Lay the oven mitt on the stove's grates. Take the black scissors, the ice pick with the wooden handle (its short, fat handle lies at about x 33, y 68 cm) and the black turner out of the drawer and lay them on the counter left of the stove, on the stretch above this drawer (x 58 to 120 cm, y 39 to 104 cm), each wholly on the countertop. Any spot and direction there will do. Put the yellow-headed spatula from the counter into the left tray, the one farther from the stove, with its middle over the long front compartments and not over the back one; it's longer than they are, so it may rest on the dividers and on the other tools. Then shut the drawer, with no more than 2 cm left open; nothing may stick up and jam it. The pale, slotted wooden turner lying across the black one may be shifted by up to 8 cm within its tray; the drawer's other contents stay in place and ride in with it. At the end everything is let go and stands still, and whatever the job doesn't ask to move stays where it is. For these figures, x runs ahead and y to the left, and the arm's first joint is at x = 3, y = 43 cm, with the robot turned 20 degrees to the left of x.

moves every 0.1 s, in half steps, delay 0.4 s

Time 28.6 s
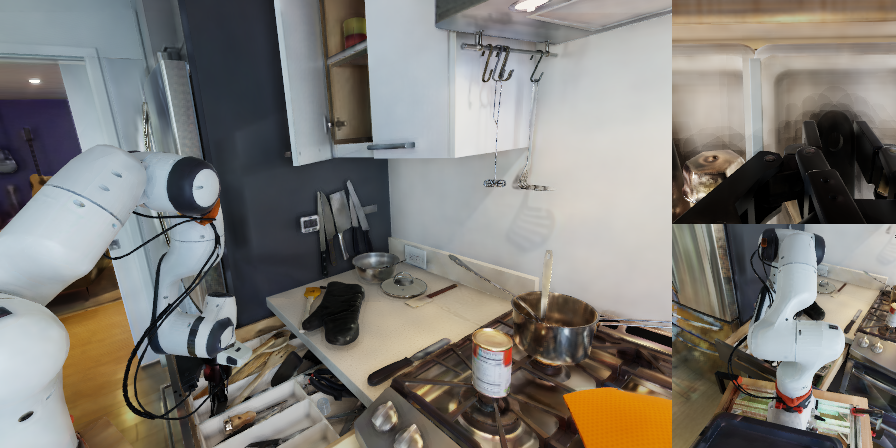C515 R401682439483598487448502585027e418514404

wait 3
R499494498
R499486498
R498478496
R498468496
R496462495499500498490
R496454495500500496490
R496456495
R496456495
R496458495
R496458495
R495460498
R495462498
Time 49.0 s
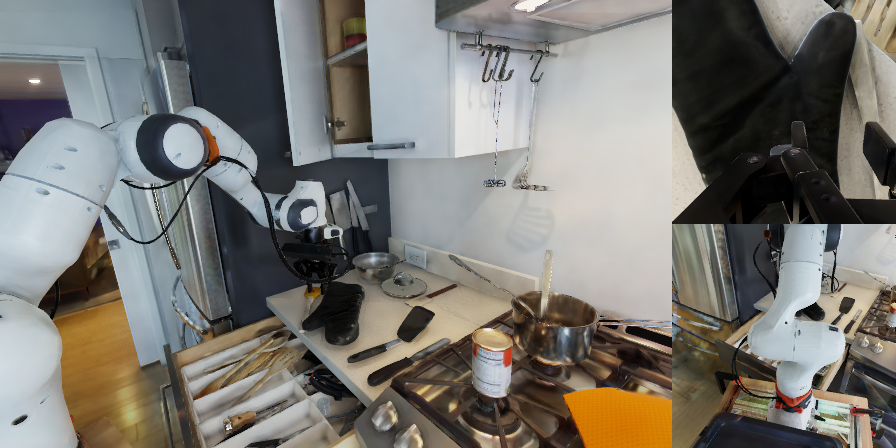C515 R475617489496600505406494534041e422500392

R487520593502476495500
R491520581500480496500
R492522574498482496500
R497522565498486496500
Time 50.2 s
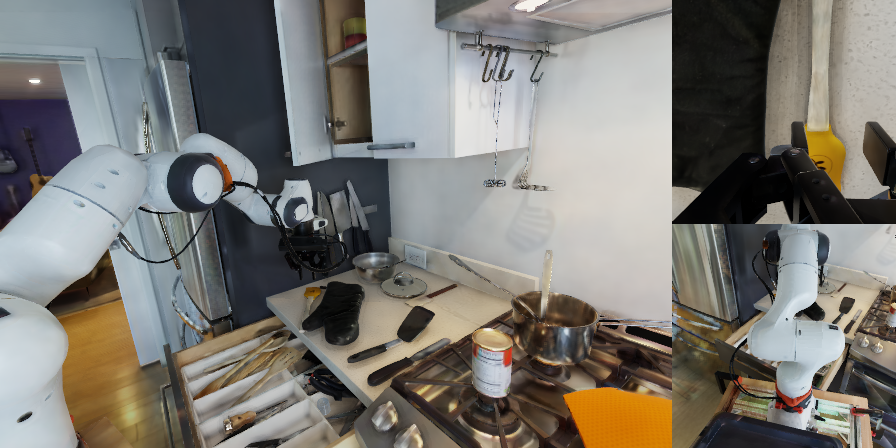C515 R465617517498599513400497508041e421515403

R503520521494494496500
R503520516494496496500
R505520511494498496500
R506520508495498498500
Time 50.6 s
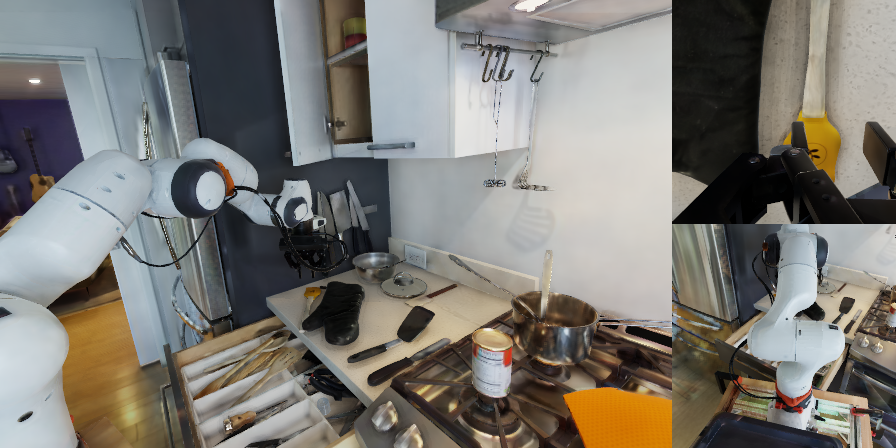C515 R464617520498599514400497505041e421517404

R507520506495498498500
R507518506495498498500
R509514509
R508504514
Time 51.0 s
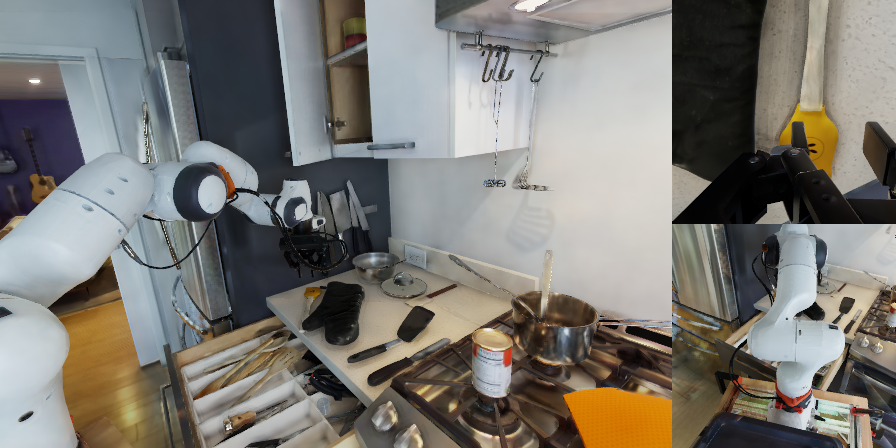C515 R464617522498599514400497504041e421519405

R508492514
R507486510
R504486505
R503490501
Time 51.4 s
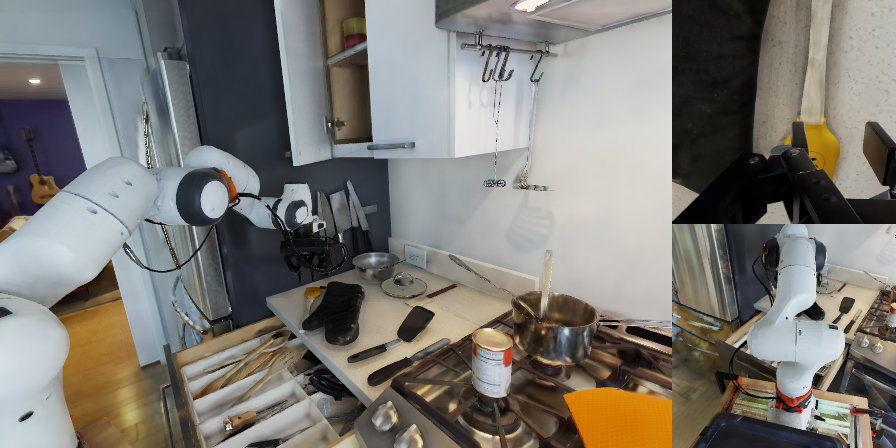C515 R464621521498599511400497503041e421522406

R499498498
R498500496
R498502495
R499502494
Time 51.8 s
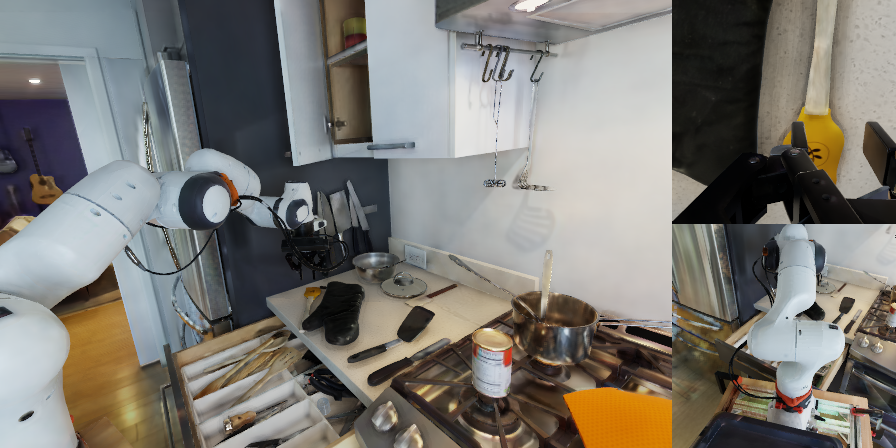C515 R465620523498599512400498503041e421524407

R499502494
R499502494
R499502494
R498502496
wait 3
R500496500
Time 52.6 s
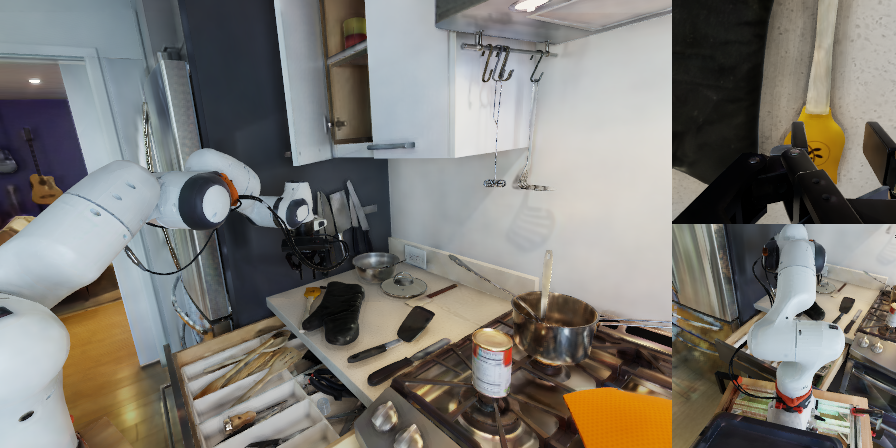C515 R465620523499599512400498503041e421524407

R500496500
R499524492497502499500
R496554482496502500500
R494578476494502501500
R498568486
R500570496
R503564503
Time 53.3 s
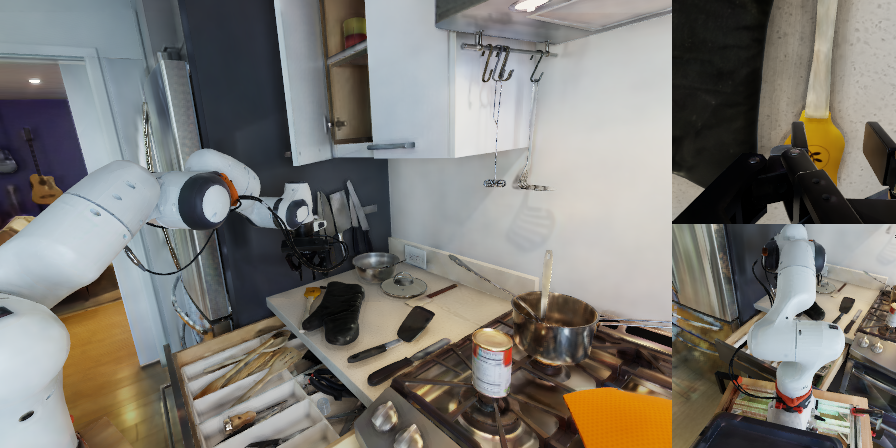C515 R464621522498599511400498503041e421524407

R502562505
R503550507
R504544509
R506538513
